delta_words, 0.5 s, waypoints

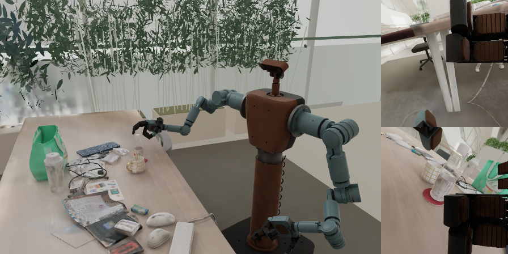R -282 783 2002, -9 49 -87, 97 -15 -18, 113, tips -76 -53 120, -111 -181 110, -86 -193 106, -14 -82 62, 5 -92 52. L 366 1031 1226, -47 47 -75, -82 9 57, 147, tips -81 47 121, -118 210 87, -92 222 82, -12 82 61, 8 92 53. Base. Camera 927, 0 34 94, 100 0 0

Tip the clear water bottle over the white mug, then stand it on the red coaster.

done
